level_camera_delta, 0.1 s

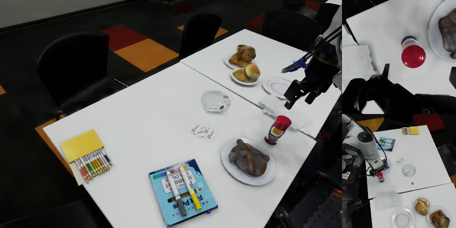R 435 419 481, 0 100 -1, -93 0 -35, 85. Camera 618, 5 71 70, 100 -7 0

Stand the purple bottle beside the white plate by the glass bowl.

R499501501500500500499
